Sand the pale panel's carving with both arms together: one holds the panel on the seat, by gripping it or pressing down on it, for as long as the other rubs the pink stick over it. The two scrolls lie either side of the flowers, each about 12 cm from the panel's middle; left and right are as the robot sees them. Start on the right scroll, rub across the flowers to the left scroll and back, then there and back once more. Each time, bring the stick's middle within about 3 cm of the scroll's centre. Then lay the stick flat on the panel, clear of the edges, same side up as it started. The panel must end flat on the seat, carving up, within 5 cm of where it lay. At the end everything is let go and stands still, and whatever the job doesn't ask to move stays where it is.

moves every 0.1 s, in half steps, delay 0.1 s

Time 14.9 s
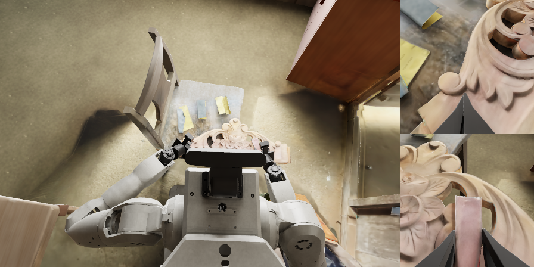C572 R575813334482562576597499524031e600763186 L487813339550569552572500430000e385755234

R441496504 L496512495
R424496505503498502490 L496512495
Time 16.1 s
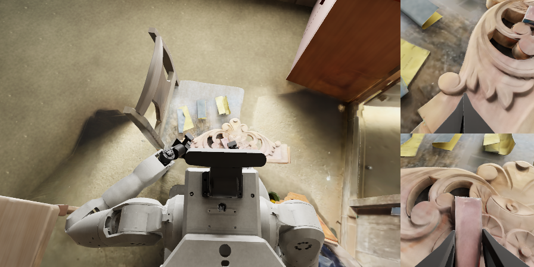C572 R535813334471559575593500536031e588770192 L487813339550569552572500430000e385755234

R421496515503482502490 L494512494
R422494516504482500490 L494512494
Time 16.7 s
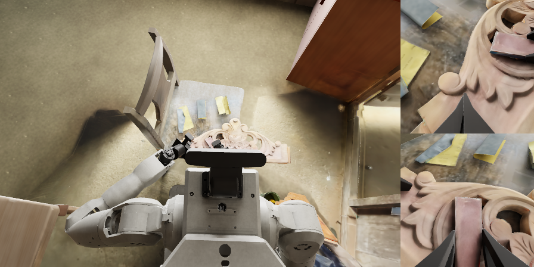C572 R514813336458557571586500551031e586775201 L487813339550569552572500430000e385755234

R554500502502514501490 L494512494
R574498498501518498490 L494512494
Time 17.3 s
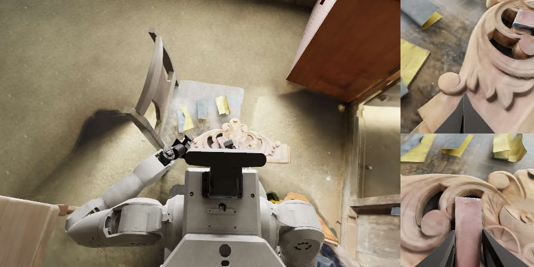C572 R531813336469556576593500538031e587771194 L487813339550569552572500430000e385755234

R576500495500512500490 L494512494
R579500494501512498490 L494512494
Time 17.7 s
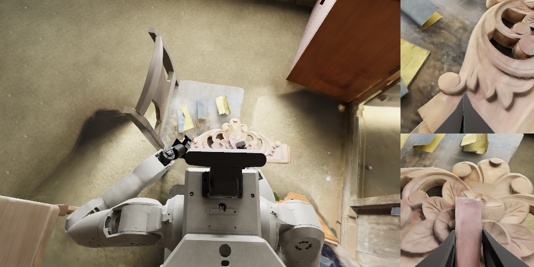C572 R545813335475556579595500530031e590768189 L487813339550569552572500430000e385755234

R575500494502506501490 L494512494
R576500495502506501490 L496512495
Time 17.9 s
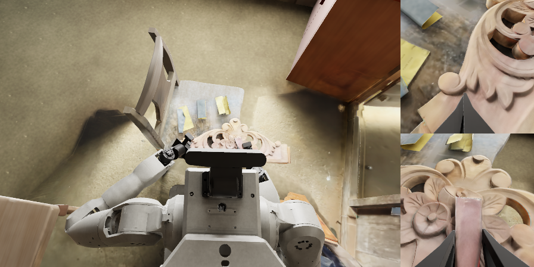C572 R554813335477556580596501527031e591766186 L487813339550569552572500430000e385755234

R576502495 L496512495
R576502495501504498490 L494512494
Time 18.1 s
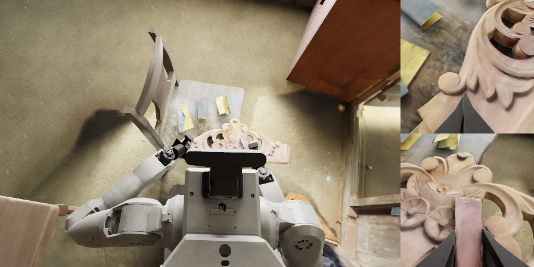C572 R562813334479556580597501525031e594765185 L487813339550569552572500430000e385755234

R562502496 L494512494
R548500497 L494512494
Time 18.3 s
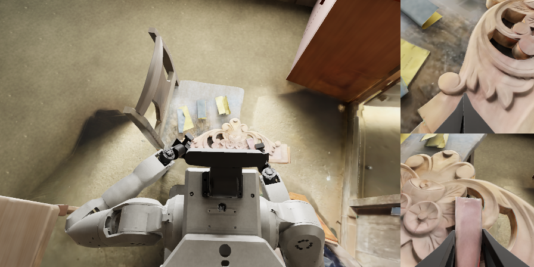C572 R570813334480556581597500524031e596763184 L487813339550569552572500430000e385755234

R516488500 L494512494
R490476501 L494512494
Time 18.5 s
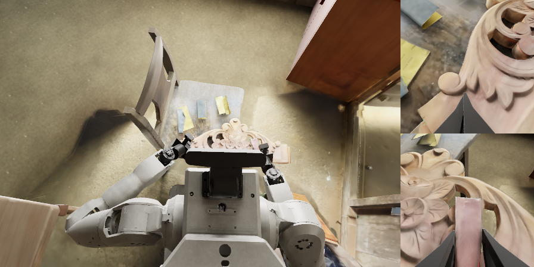C572 R573813333481556581597500523031e598762184 L487813339550569552572500430000e385755234

R445474508502496501490 L494512494
R410472514502492501490 L496512495
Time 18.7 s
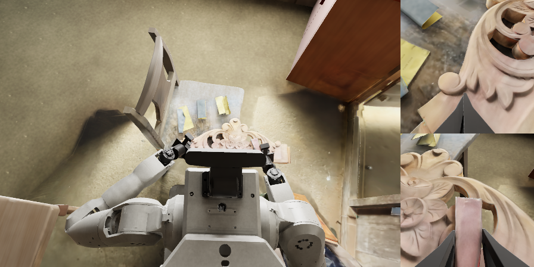C572 R573811333481556580597499523031e598762183 L487813339550569552572500430000e385755234

R382484519501490503490 L496512495
R386482528506492501490 L494512494
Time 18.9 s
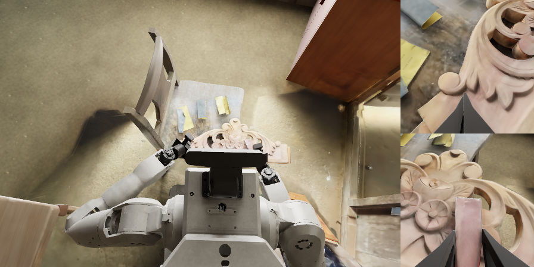C572 R563811333478558579596500528031e597763185 L487813339550569552572500430000e385755234

R399494529506494501490 L494512494
R411504524503494502490 L494512494
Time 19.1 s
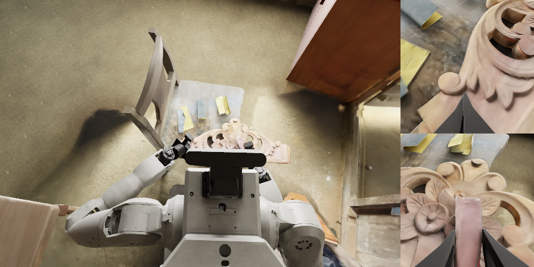C572 R551809334475556579595500531031e593766187 L487813339550569552572500430000e385755234

R446512518 L494512494
R471510516 L494512494
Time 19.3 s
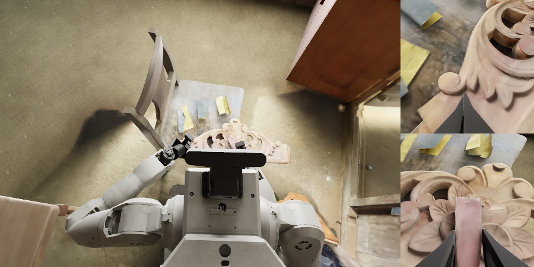C572 R542811335472556578594501533031e590768190 L487813339550569552572500430000e385755234

R493508512 L496512495
R498510508 L496512495
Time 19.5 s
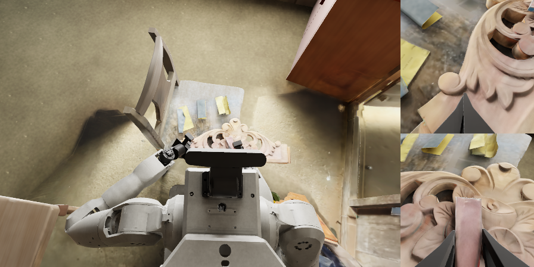C572 R541812336473556578594500533031e589769191 L487813339550569552572500430000e385755234

R501502507 L494512494
R499500506 L494512494
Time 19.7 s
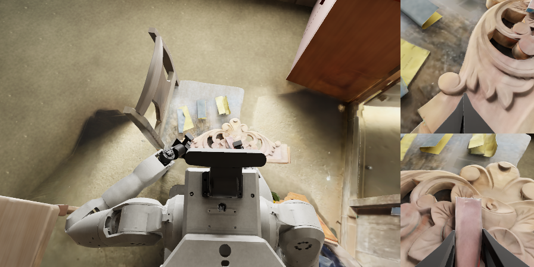C572 R541813336473556579595500533031e589769191 L487813339551569552572500430000e385755234

R499500506 L494512494
R499500506 L494512494
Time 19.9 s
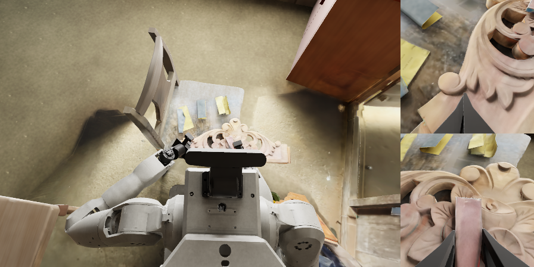C572 R541813337473555579595500533031e589770191 L487813339551569552572500430000e385755234

R501500507 L494512494
R500500504 L496512495
L496512495
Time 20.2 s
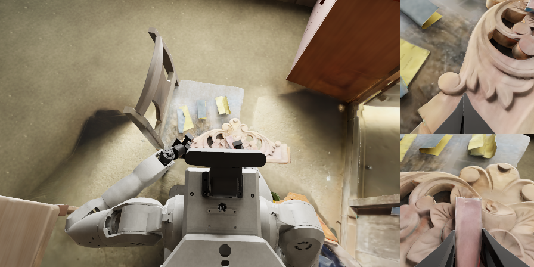C572 R541813337473555579595500532031e588770191 L487813339551569552572500430000e385755234

L494512494
L494512494
L494512494
L494512494
L494512494
L494512494
R500500500500498500524 L494504494496498503540
R502500501500498500524 L496496495496498503540
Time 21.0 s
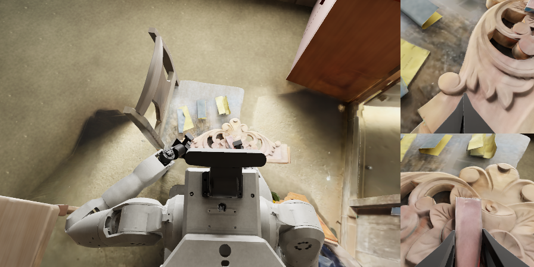C572 R541813337473555579595500532032e588770191 L487813339551569552571500430004e385755233

R502480501500500500522 L491470495498498503540
R499460497 L489446496500498504526
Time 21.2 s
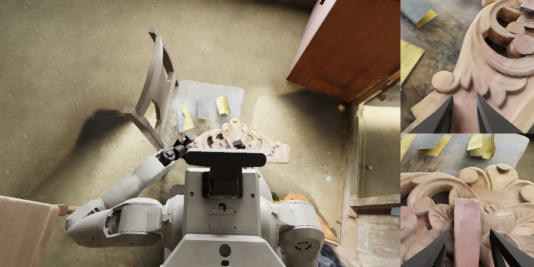C572 R541813337473555579595500532052e588770191 L487813337550570550572498430034e385755233

R505436491 L492428489502500501513
R511418488 L503422479504502497505
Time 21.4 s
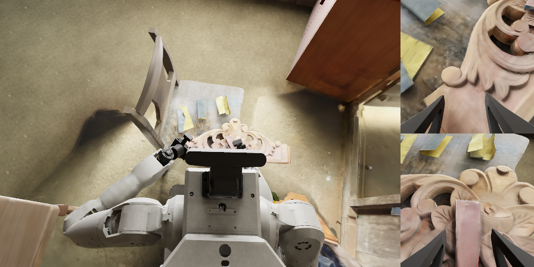C572 R541809337473556579595500532053e588770191 L485809337548572550572500431050e384753233

R525424475 L499434465
R536432468 L495442456
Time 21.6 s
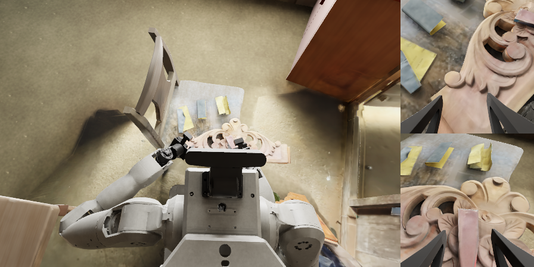C572 R542801336473555579595501532053e589769189 L484802335549571551572500431053e381751232

R525464472 L499464469e472466496
R507490483 L502484485e484480505
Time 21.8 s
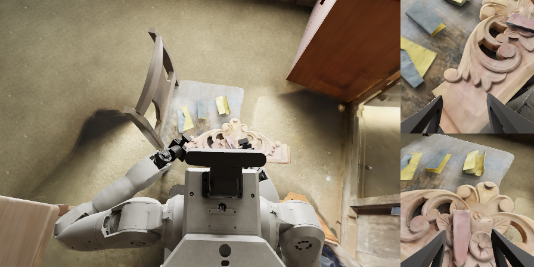C572 R546795334474555580595500531053e591767187 L484797332549571551572500431053e379748230

R495502493 L502492501
R496500495 L502488505
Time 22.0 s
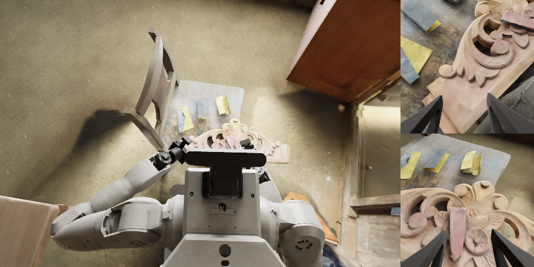C572 R547794333474555579595499531053e592766186 L484797330549572550572499430053e377746230

R497498498 L504488505
L504490505
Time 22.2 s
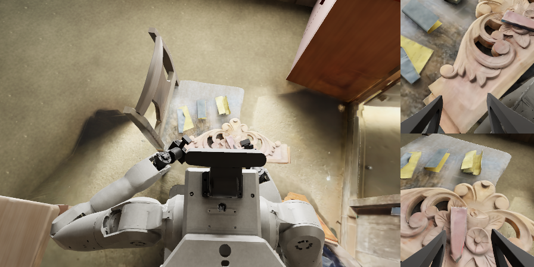C572 R547794333474555579595499532053e592766186 L484797330549572550572499430053e377746230

L503492502
L502494501
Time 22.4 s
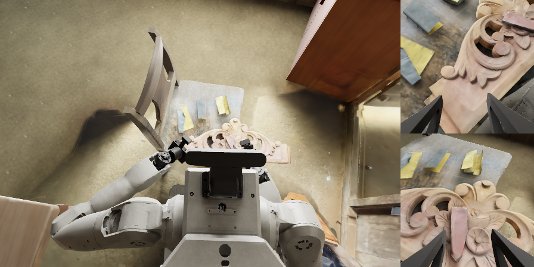C572 R547794333474555579595500532053e592766186 L484797330549571550572500431053e377746230

hold
hold
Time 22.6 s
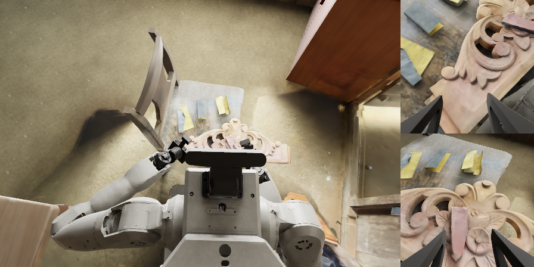C572 R547794333474555579595500532053e592766186 L484796330549571551572500431053e377746230

hold
hold
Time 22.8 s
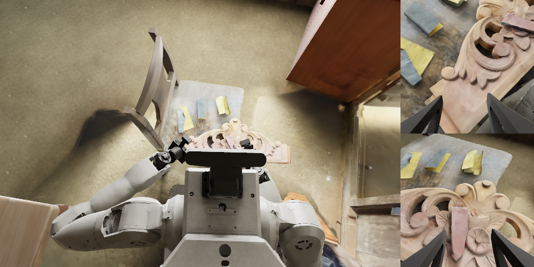C572 R547794333474555579595500532053e592766186 L484796330549571551572500431053e377746230

hold
hold
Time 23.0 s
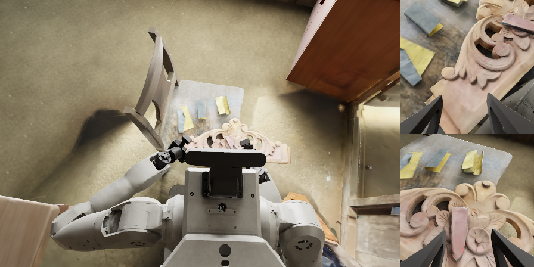C572 R547794333474555579595500532053e592766186 L484796331549571551572500431053e377746230

hold
hold
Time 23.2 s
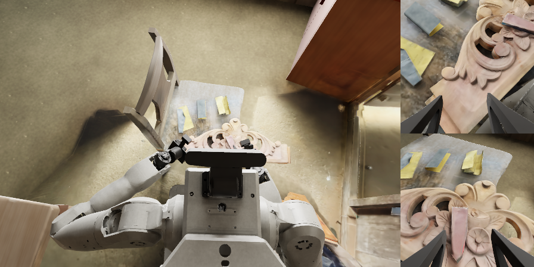C572 R547794333473555579595500532053e592766186 L484796331549571551572500431053e377746230

hold
hold
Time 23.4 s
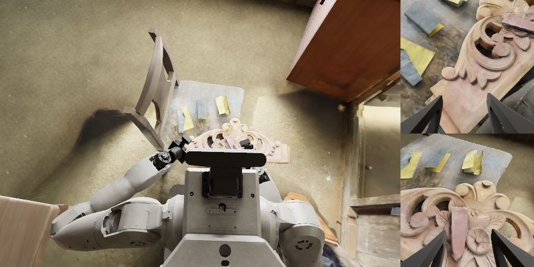C572 R547794333473555579595500532053e592766186 L484796331549571551572500431053e377746230

hold
hold
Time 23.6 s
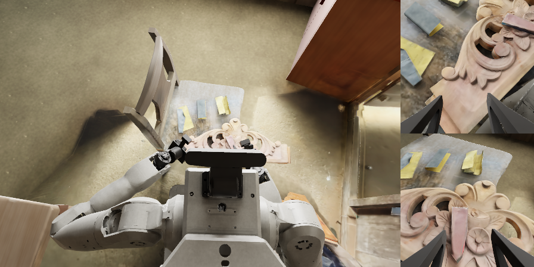C572 R547794333473555579595500532053e592766186 L484796331549571551572500431053e377746230

hold
hold
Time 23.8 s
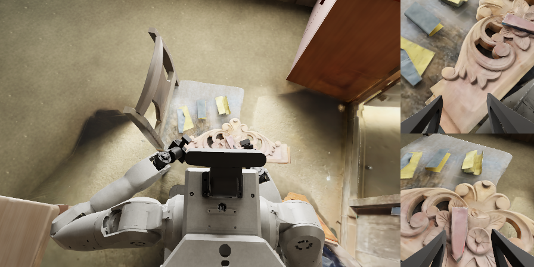C572 R547794333473555579595500532053e592766186 L484796331549571551572500431053e377746230

done
